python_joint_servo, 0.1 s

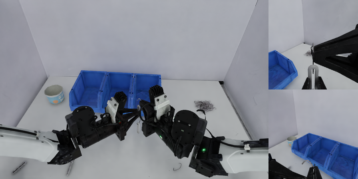R joints 64 88 49 38 31 0, 275 -26 296, 83 55 -1, 55 -83 1, 3. L joints -56 94 45 49 -1 0, 275 -3 257, 57 -82 -1, -82 -57 0, 12. Camera -133 0 706, 76 1 -65, 2 -100 2
right.servo_j([1.121, 1.531, 0.850, 0.669, 0.535, -0.007])
right.gripper.move(0.003)
left.servo_j([-0.979, 1.644, 0.785, 0.856, -0.015, -0.004])
left.gripper.move(0.012)

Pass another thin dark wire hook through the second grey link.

right.gripper.move(0.001)
left.servo_j([-0.979, 1.642, 0.778, 0.849, -0.015, -0.003])
left.gripper.move(0.010)
